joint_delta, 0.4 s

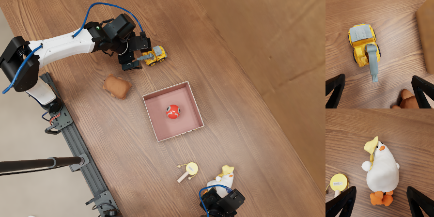R joints -25 100 71 -38 -22 -35, 391 -364 119, 48 19 -86, 27 -96 -6, 68. L joints 6 96 64 -34 17 22, 386 240 111, 42 -26 -87, -36 -93 11, 91. Camera 282 -126 1129, 8 14 -99, 87 -49 1

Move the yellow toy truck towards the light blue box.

R489514475519491517501 L459562601475392384502
